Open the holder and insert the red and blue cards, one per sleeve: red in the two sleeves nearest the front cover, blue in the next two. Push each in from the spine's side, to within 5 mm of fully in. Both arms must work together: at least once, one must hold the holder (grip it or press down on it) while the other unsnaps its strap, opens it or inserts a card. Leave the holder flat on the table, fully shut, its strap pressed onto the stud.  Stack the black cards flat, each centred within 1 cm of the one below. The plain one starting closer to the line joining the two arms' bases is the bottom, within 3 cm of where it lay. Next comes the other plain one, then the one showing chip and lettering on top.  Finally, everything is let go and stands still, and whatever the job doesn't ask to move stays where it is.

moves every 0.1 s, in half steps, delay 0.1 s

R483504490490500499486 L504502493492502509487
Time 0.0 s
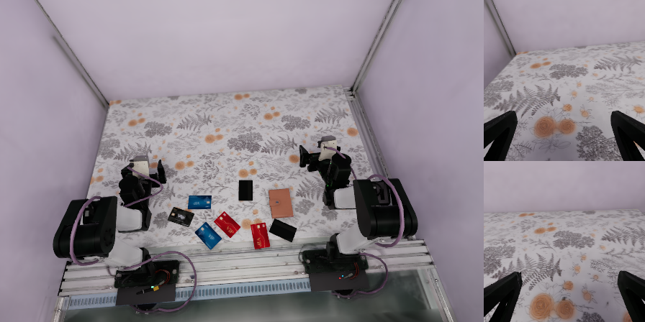C560 R563704379481525595598505518093 L410707365487524596599510511093

R466508480480500498486 L509504484484506518487
R426514457456502495492 L518506468468514536491
R395512440437504495500 L528504455454520550500
R376522428419512491500 L534518442437530564500
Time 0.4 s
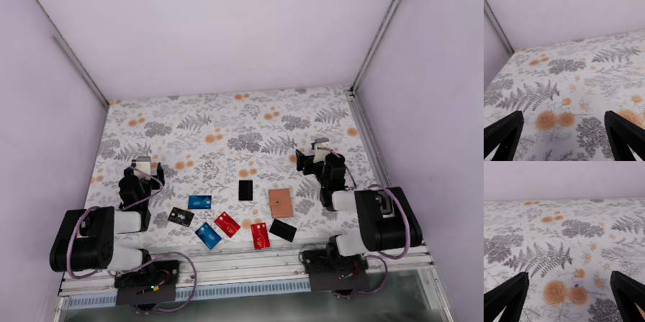C560 R554706375478536590597506522080 L412706363488530595598518507081

R383542418406518488500 L534534433423536573500
R396572403391526480500 L530548428414544576500
R407586391387530473500 L530558416409550577500
R405582384385532469500 L530560408409558574500
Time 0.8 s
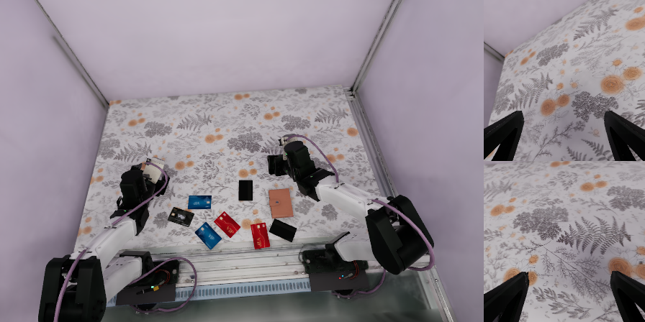C560 R528705366476568570597511522080 L418705356492551586587546481081

R401570377388530469500 L529552405411564571500
R406558380395530470500 L527540408418570563500
R414550381401528472500 L527530411422572556500
R447550398421524477500 L527530411423578549500
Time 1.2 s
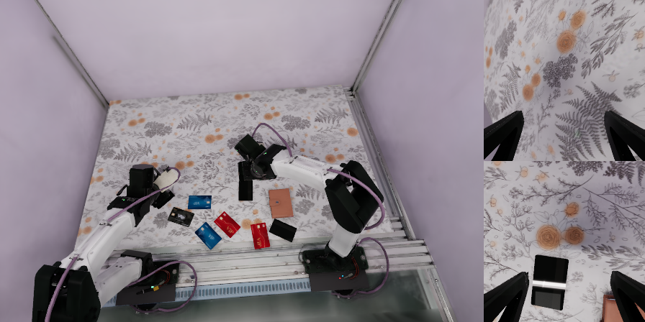C560 R506715355490595529599507510080 L425711345495578562558553438081

R472548415440520480500 L530528411423584543500
R501538436461514483500 L532526408425590535500
R507522460477510490500 L535522408425594526500
R502506477488506495500 L537522409430594515500
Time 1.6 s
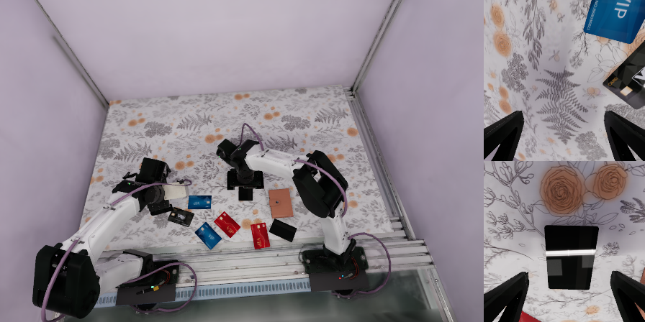C560 R500724345500600503600500502080 L429715335495594534518534408081

R498498485494504497500 L535522413432590506500
R499496486494504497500 L528526431448570501500
R499496486494502497500 L521530447462552498500
R499496486 L515526465477532495500
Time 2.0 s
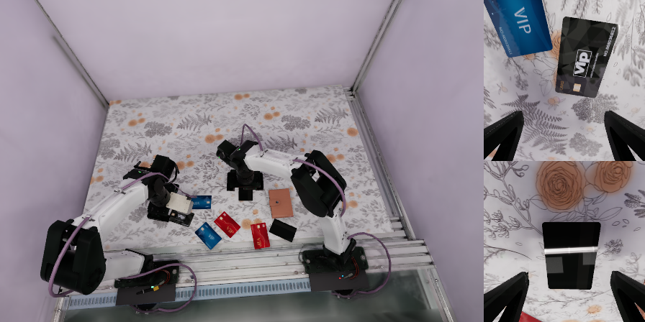C560 R500725344499600501600501501080 L433720326497600507480506402081

R501496487 L510524477486520495500
R499496489 L507518477489512498500
R500496492 L506514478489508498500
R500498497 L506506484491506498500
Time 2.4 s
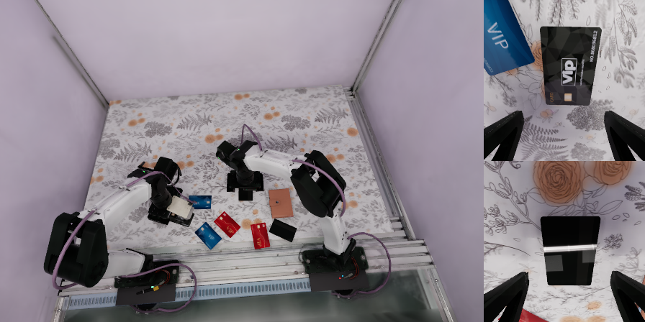C560 R500725343500600499600500500080 L434723324498600502472501404081

L505504486493504496500
L505504486493504496500
L505504486493504496500
L504504487493502499500
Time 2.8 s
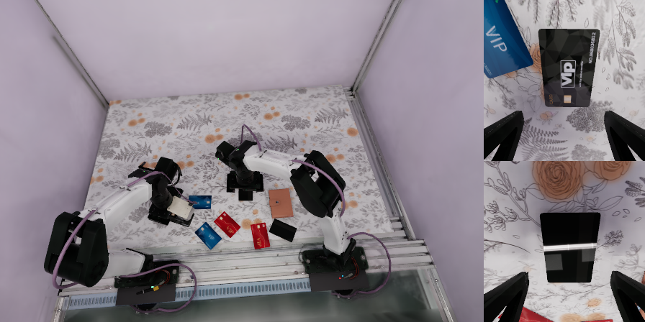C560 R500725343501600498600499500080 L435723324499600501471501404081

L501504487493502499500
L499504489
L500500492
L498500493
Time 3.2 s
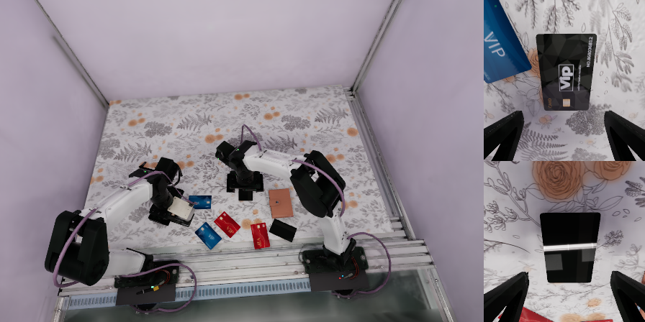C560 R500725343501600498600499500080 L435724323500600500469500405081

L498500496
L498500496
hold
hold
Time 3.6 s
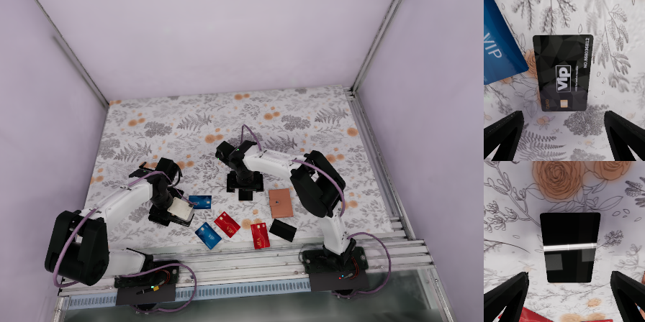C560 R500725343501600498600499500080 L435724322500600499469499405081

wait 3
R501506499501502501500 L506510503
R503512497 L510518501503498500500
R503518494500504500500 L513524504
R504518493 L512518508506496500500
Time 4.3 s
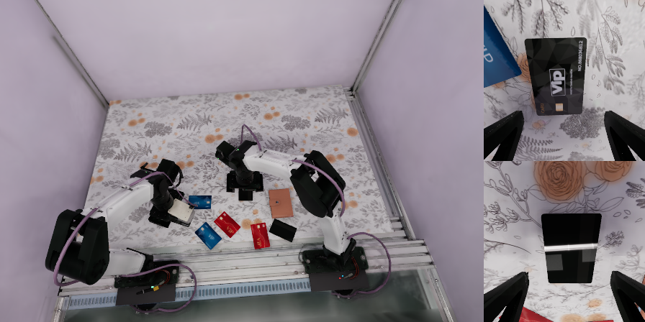C560 R499725343500600499600500500080 L435725320499600496468496405081

R508522491 L509514519507494498500
R508526491 L508512521507494498500
R509530490 L505516518507496498500
R508530491 L504516514507496498500
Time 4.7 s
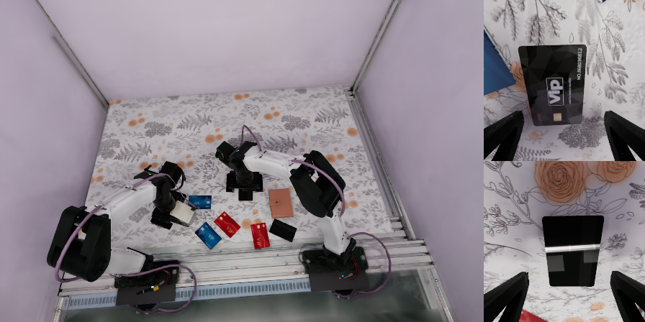C560 R499725343500600499600500499080 L436727320499600496468496405081

R508530491 L504516514507496498500
R507530493 L504516517507496498500
R508526491 L505512518507496498500
R508520491 L505512518507496498500
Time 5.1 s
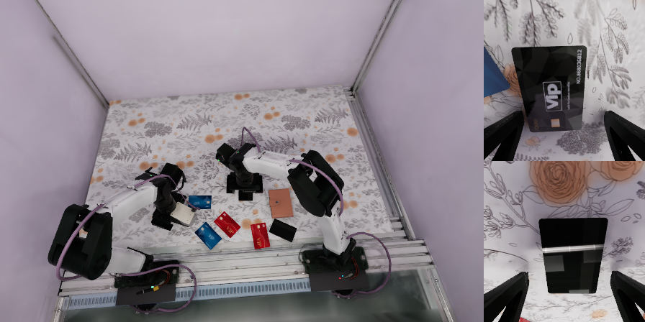C560 R499728343500600499600500499080 L436729320499600496468496405080

R508516491 L505510518507496498500
R508514491 L505510518507496498500
R509514490 L505512518507496498500
R509514490 L505510518507496498500
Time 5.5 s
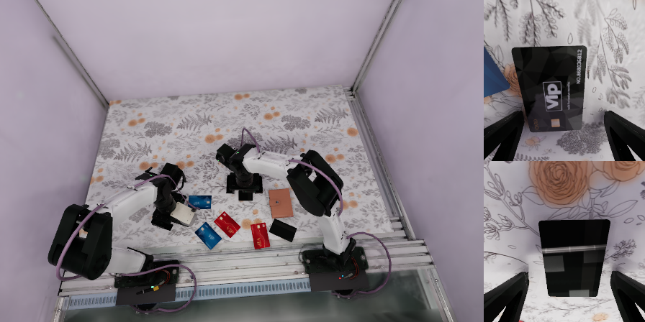C560 R499729343500600499600500499080 L436729320499600496468496405080

R508512491 L505510518507496498500
R503506494 L505512518507496498500
R501504496 L505512518507496498500
R503504497 L505510518507496498500
R503504497 L505510518507496498500
R501504496 L505510518507496498500
R501504496 L505510518507496498500
R503504497 L505510518507496498500
R503504497 L505510518507496498500
R503504497 L505512518507496498500
R503504497 L505512518507496498500
R503504497 L505504518507496498500
R503504497 L505500518507496498500
R503504497 L505498518507496498500
R503504497 L505496518507496498500
R503504497 L505500518507496498500
R503504497 L505504518507496498500
R503504497 L505504518507496498500
R503504497 L505504518507496498500
R503504497 L505504518507496498500
R503504497 L505504518507496498500
R501504496 L504504517507496498500
R503504497 L504504517507496498500
R503504497 L504504517507496498500
R503504497 L504504517507496498500
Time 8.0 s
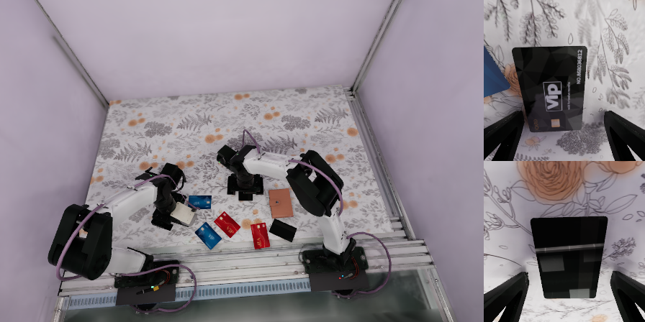C560 R500730342500600498600499498080 L436729320499600496469496405080

R503504497 L505504518507496498500
R503504497 L504504517507498498500
R503504497 L504504517507498498500
R503504497 L504504517507498498500
R503504497 L504504517507498498500
R503504497 L505494518507496498500
R503504497 L505486518507496498500
R503504497 L504482517507496498500
R503504497 L504478517507496498500
R503504497 L504478520508498500500
R503504497 L505480521508498500500
R503504497 L504480520508498500500
R503504497 L504480520507498498500
R503504497 L504480520507496498500
R503504497 L504482517507498498500
R503504497 L500488508
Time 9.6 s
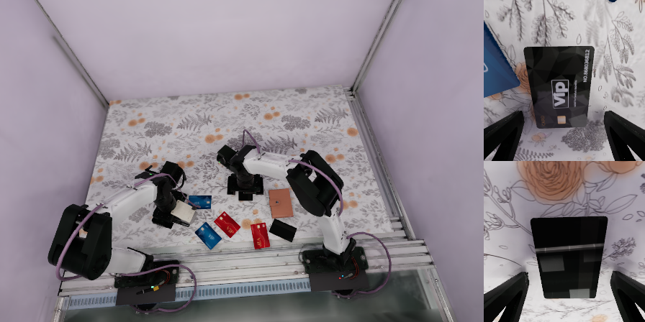C560 R500730342500600499600500498080 L437728322500600498469498405080

R503504497 L499494501
R503504497
R503504497
R503504497
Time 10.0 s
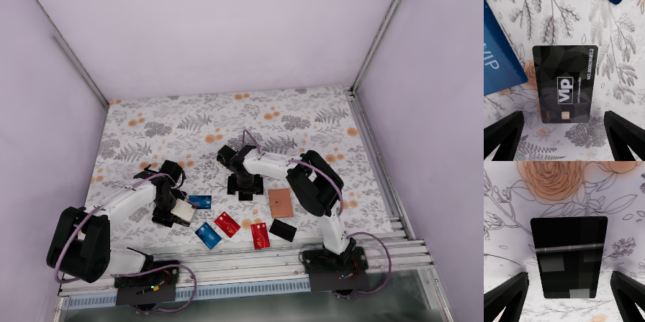C560 R500730342500600499600500498080 L437727322500600499470499405080

R503504497
R503504497
R503504497 L497506500
R503504497 L499510499
R503504497 L499514499
R503504497 L499516499
R503504497 L497518497
R503504497 L497520494
R503504497 L497522494
R503504497 L497524492
R503504497 L497524492
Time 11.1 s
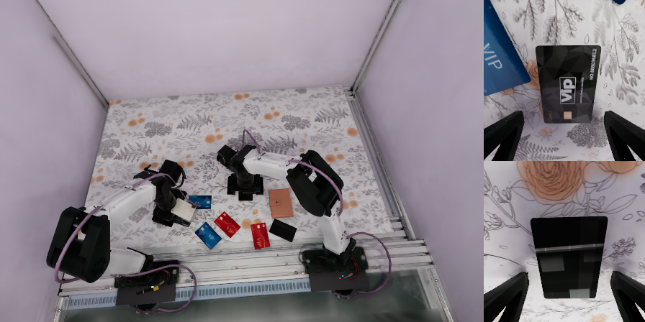C560 R500730342500600499600500498080 L437727323501600500470500405080

R503504497 L495526490
R503504497 L495526490
R503504497 L497528489
R503504497 L497526489
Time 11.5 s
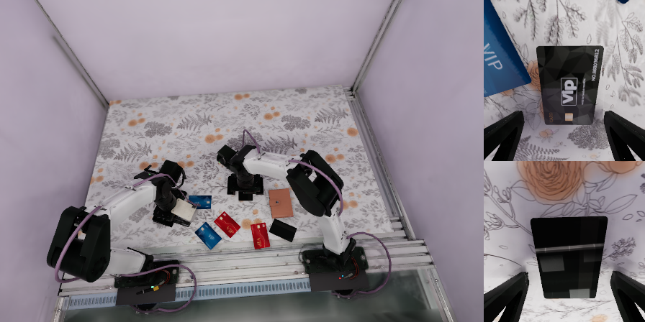C560 R500730342500600499600500498080 L437727323501600501470501405080

R503504497 L497524489
R503504497 L495522490
R503504497 L494520489
R503504497 L495518490
